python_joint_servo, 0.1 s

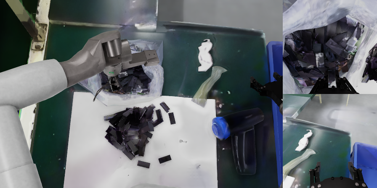R joints -8 21 22 -116 -3 53 43, 466 -341 107, 78 21 -59, 25 -97 -2, 70. L joints -94 24 118 -80 -57 64 -37, 451 150 27, -3 8 -100, -93 -36 0, 16. Camera 104 36 1051, 30 1 -96, 4 -100 0
right.servo_j([-0.135, 0.360, 0.392, -2.019, -0.053, 0.921, 0.742])
right.gripper.move(0.070)
left.servo_j([-1.644, 0.411, 2.067, -1.401, -1.000, 1.121, -0.648])
left.gripper.move(0.016)

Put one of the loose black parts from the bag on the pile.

left.servo_j([-1.697, 0.403, 2.103, -1.415, -1.056, 1.115, -0.641])
left.gripper.move(0.009)
